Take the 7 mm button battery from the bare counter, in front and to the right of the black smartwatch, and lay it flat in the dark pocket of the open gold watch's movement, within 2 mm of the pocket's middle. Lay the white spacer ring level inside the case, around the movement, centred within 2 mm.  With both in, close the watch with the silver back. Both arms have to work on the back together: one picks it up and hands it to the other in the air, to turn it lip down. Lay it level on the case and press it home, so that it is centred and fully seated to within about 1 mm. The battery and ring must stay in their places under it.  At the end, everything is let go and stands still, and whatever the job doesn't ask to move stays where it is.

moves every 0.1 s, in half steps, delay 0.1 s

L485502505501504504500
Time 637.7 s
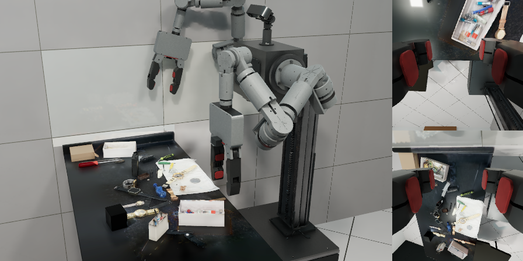C520 R454636790475596488590528534106e550523792 L524674596501600501467500594106e564611571

R499500504 L476506513500508506500
R499498504 L444510527500514513500e503486492
L419516537502520518500e502488494
L402516543503524522500
L395518545502524524500
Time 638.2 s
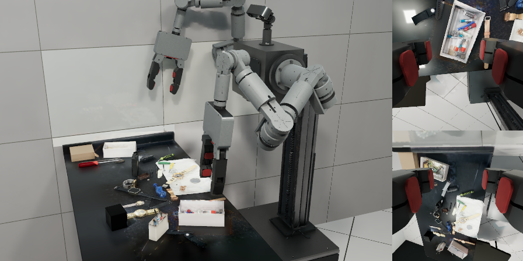C520 R454636790475596488590528534106e550523792 L508676602488599502478495598106e564610571

L393520549501524526500
L393520549501526526500
L393520549502526524500
L395520550502524524500
L393520549501524526500
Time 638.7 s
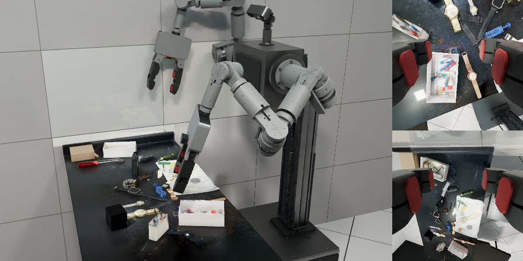C520 R454636790475596488590528534106e550523792 L478679615465593510504491600106e562618575

L393522549501526526500
L395522550502526524500
L397522550502524524500
L420526550497514527500
L443532552494504530500
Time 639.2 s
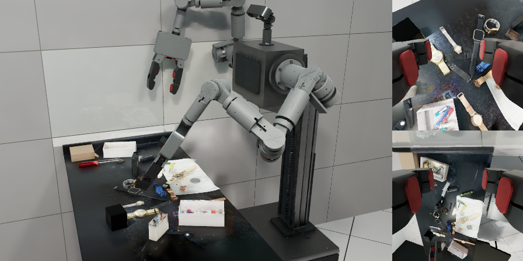C520 R454636790475596488590528534106e550523792 L449684627446582520527495596106e563630581

L477538551489490532500
L508544554485478535500
L517544548483472536500
L521542554484470539500e594638648
L519536547485472535500e599614652
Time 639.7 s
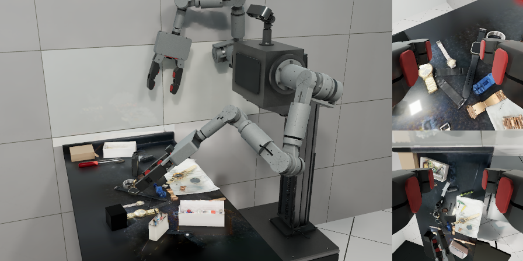C520 R454636790475596488590528534106e550523792 L445693640421562501512514598106e576655597

L521532542487474529500e592578635
L515520529491484518500
L510512520494492511500
L504506508498496506500e527512537
L503504503e521508524
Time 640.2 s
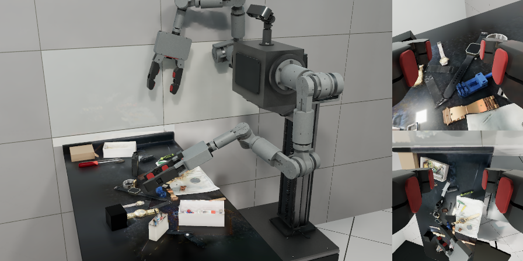C520 R454636790475596488590528534106e550523792 L448699647412545483493523597106e592671621

L504504506
L503502503
L503504503
L501504503
hold
L499504497
L496508492
L489514483501498503500e523506525
L483518477501496504500e530508536
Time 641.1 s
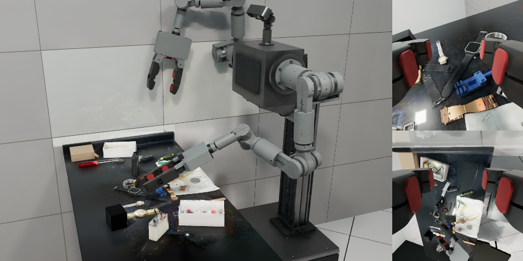C520 R454636790475596488590528534106e550523792 L448700647412544483492522597106e595672624

L485522478501496503500
L486518480501496503500
L490512486e515504524
L494508492499498502500e518504532
L498506499
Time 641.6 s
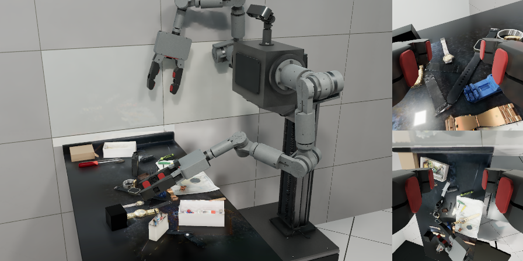C520 R454636790475596488590528534106e550523792 L444705641412542480488522597106e600673629

hold
hold
hold
L498502499
L497504501
L497504503
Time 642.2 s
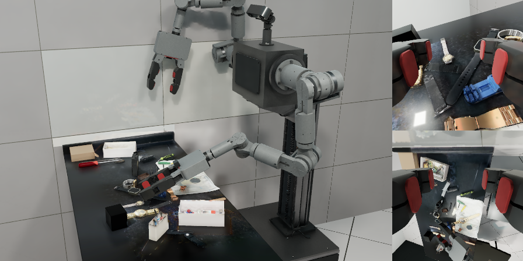C520 R454636790475596488590528534106e550523792 L444705641412542480488522597106e601674631

L497502503e507500517
L497502501e508502518
L499504502
L497504501
L497504501
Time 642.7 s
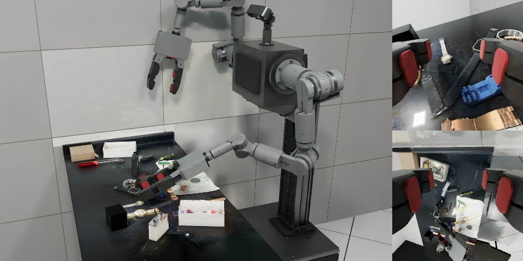C520 R454636790475596488590528534106e550523792 L443706642411542480488522597106e601674634

L497502503
L497502501
L497502501
L497504501
L500500500
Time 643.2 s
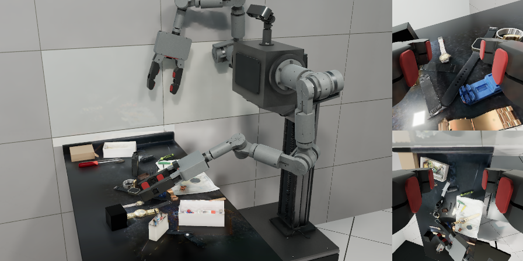C520 R454636790475596488590528534106e550523792 L443707643411542480488522597106e601674634

L500500500
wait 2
L500498500
L498494499
L497496497
L495496496
L492498497
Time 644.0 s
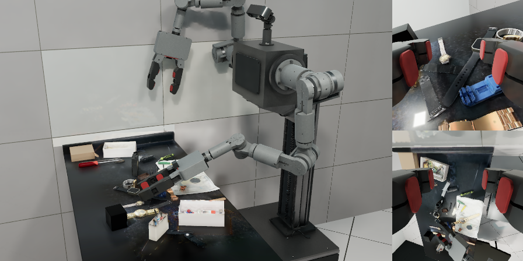C520 R454636790475596488590528534106e550523792 L442707643411542480488522597106e600674634

L493500495
L497500497
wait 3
L502502501
hold
L500502500
L502504501
L503504503
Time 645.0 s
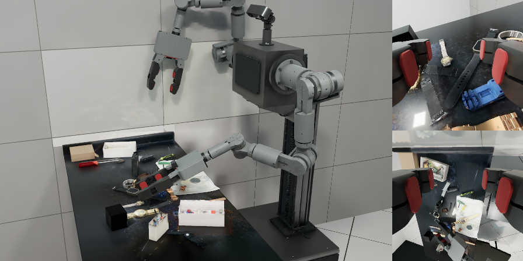C520 R454636790475596488590528534106e550523792 L441706641411541479488522597106e600674634

hold
L500502500
L500500500
L500500500
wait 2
L502500501
L504502501
hold
L502502501
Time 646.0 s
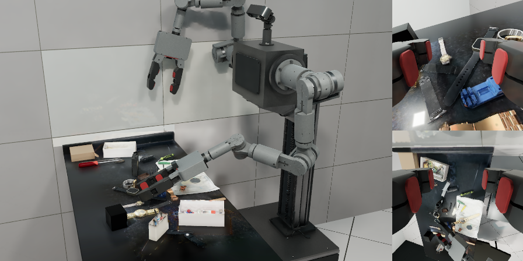C520 R454636790475596488590528534106e550523792 L442707642411542480488522597106e600674634

L502502501
L503502499
L503504499
L502504501
L500502500
L500504500
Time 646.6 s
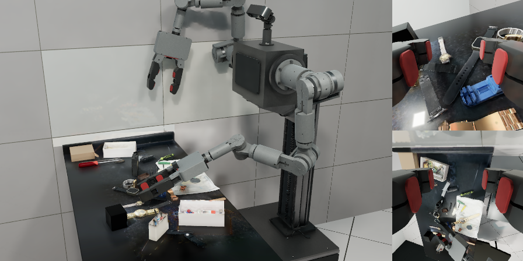C520 R454636790475596488590528534106e550523792 L442708642411542480488521597106e601674634

hold
L500504500
L501504498
L503504499
L500500500
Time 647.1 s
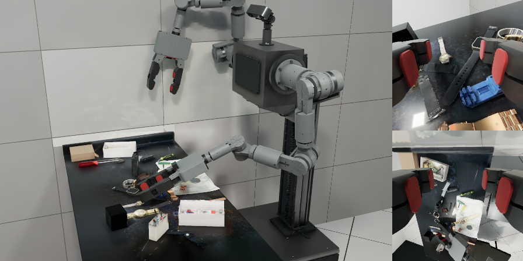C520 R454636790475596488590528534106e550523792 L442708642411541480488521597106e601674634

L500500500
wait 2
L499500502501502498500
L499500504499504497500
L497502509498508493500
L493498514498512489500
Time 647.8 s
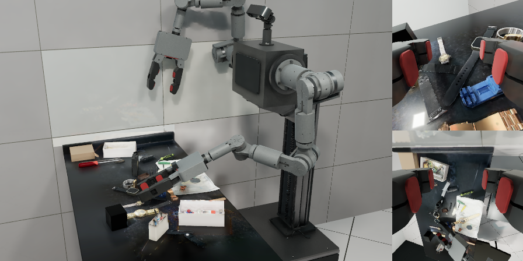C520 R454636790475596488590528534106e550523792 L442708642411542481490522597106e600674633

L489500517498514489500
L488500521498514489500
L490498522499510491500e475496504
L491498524499506496500e484498515
L494500528
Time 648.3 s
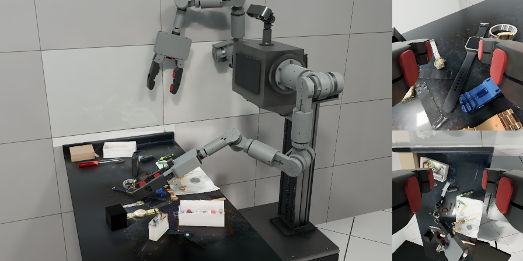C520 R454636790475596488590528534106e550523792 L439707646414550488501525597106e594672630

L498500529
L500500530
L501500528
L503500527
L505500527
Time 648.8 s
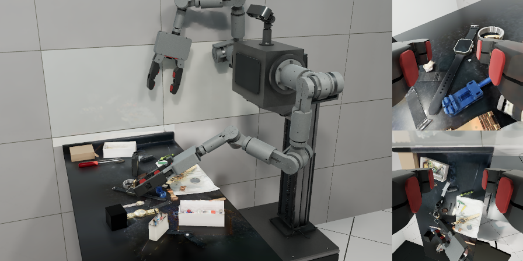C520 R454636790475596488590528534106e550523792 L439707653414550489502525597106e592672635

L507500528
L510500527
L513500524
L515500522
L518500521
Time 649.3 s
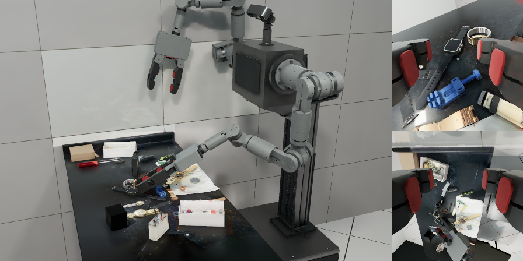C520 R454636790475596488590528534106e550523792 L441707660414550489502525597106e593672639

L521500518
L522502516
L521502518
L521502518
L522502516
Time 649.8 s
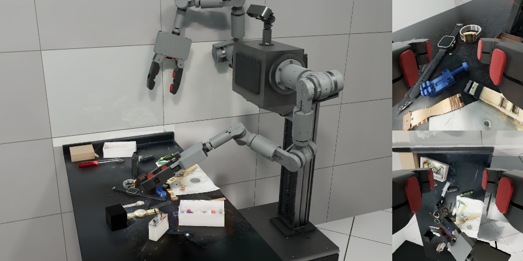C520 R454636790475596488590528534106e550523792 L446707665414550489502525597106e597673642

L520502516e522500523
L516500514e521500524
L511502510
L507500505
L504500501
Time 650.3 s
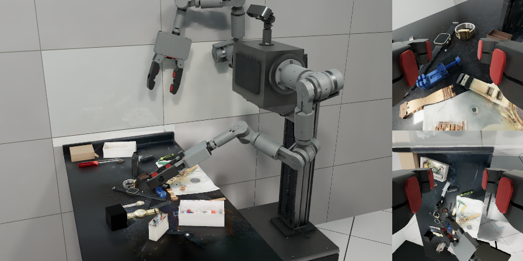C520 R454636790475596488590528534106e550523792 L450707668414550489502525597106e601673646

hold
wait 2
L498492499
L496484494
L485478476503498499500
L476474460
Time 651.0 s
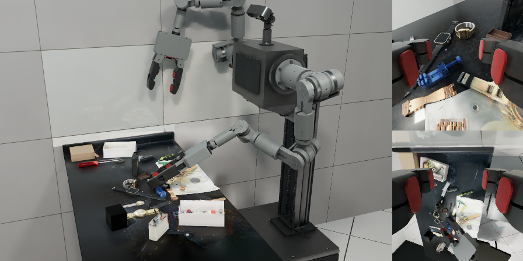C520 R454636790475596488590528534106e550523792 L450707667415552490504524597106e600673644

L470474447505498498500
L467480437505498498500
L476492432
L483502430
L487510442e491500442
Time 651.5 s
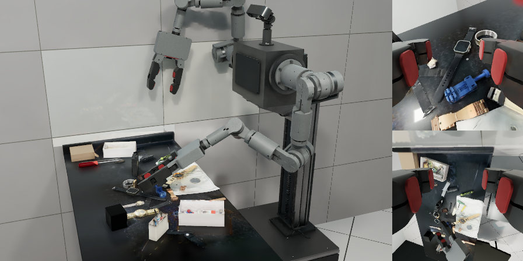C520 R454636790475596488590528534106e550523792 L444702652416553490502522597106e594672638

L489514454e494498447
L492514469
L495514485
L498506495
hold
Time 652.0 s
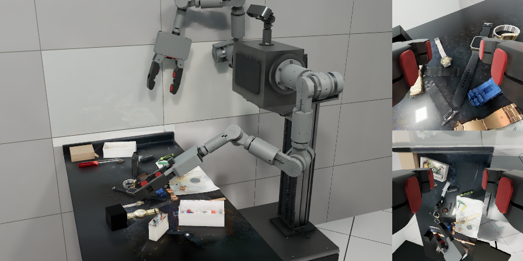C520 R454636790475596488590528534106e550523792 L441705642416553489502522597106e594672629

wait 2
L499500502
L499502504
L499502504
L499502502
L499504502
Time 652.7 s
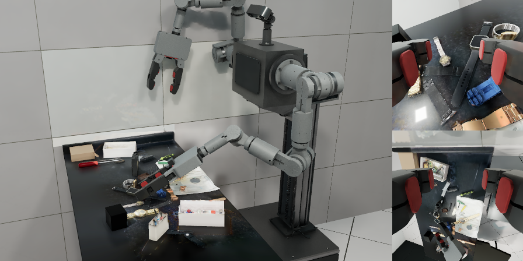C520 R454636790475596488590528534106e550523792 L441706642416553490502522598106e594672629

hold
L499502502
L497502501
L498502499
L500504500
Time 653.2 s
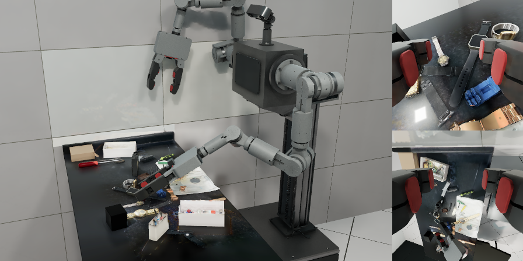C520 R454636790475596488590528534106e550523792 L441707643416553490502522598106e594672629

L500504500
L500504500
hold
L500502500
L500504500
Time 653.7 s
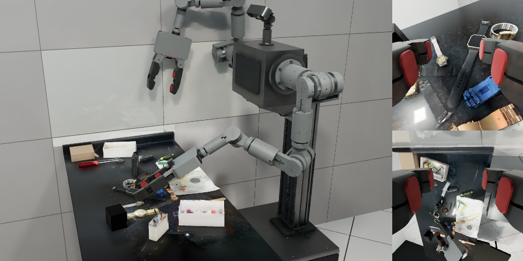C520 R454636790475596488590528534106e550523792 L441707644415552490502522598106e594672629

hold
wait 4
L499500502
L501500504
L499500508
L499500510
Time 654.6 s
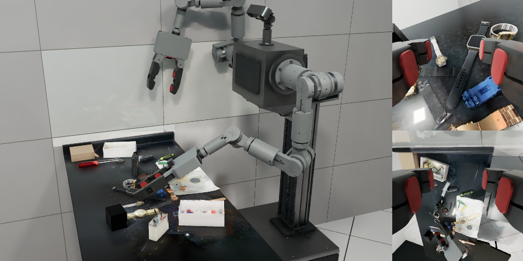C520 R454636790475596488590528534106e550523792 L440707644415552490502521598106e594672630

L499500515
L498500518
L497500520
L497500520
L499500521
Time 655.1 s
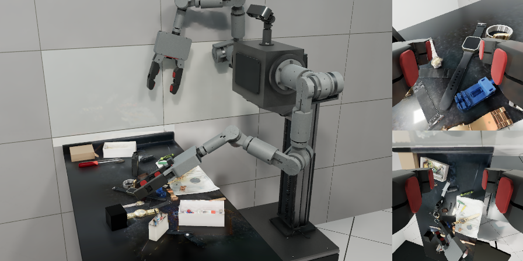C520 R454636790475596488590528534106e550523792 L440707647415552490501522598106e593672633

L501498522
L501500520
L500500519e493498502
L500500513e492498497
L500500506
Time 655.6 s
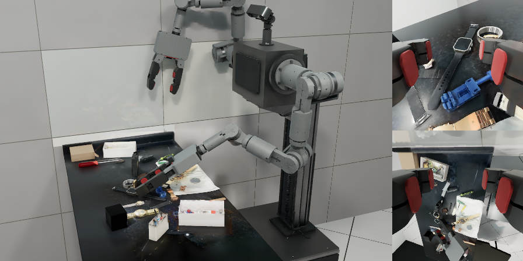C520 R454636790475596488590528534106e550523792 L440707653415552490502521598106e592672636

hold
hold
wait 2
L501500504
L500500506
L502500511
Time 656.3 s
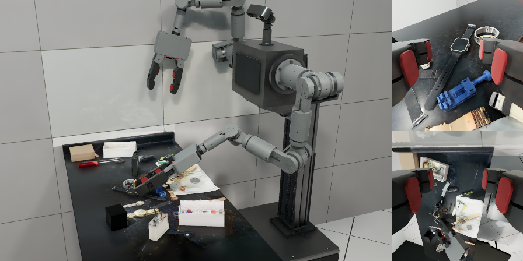C520 R454636790475596488590528534106e550523792 L440707654415552490502522598106e592672636

L503500516
L505498521
L508498524
L512500521
L512500519
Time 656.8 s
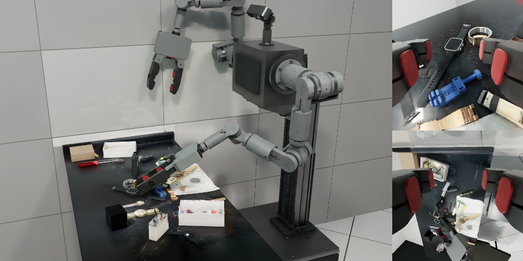C520 R454636790475596488590528534106e550523792 L441707659415552490501522598106e592672639

L515500518
L517500517
L520500516
L520500516
L520500516
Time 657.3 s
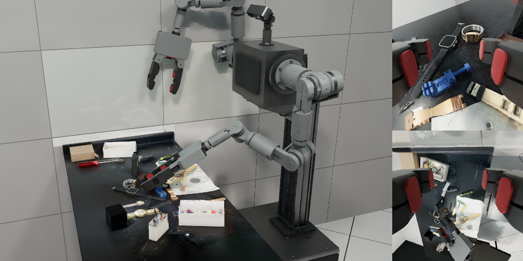C520 R454636790475596488590528534106e550523792 L446707663415552489501522598106e595672642

L520500516
L518500515
L517500512
L512500508
L506500506e515500518
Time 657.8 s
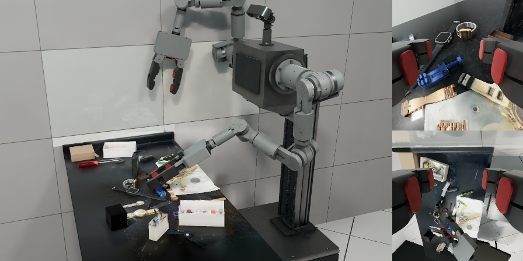C520 R454636790475596488590528534106e550523792 L451707667415552490501522598106e599673644

L503500503e513500517
hold
hold
hold
L500492500
L500484500
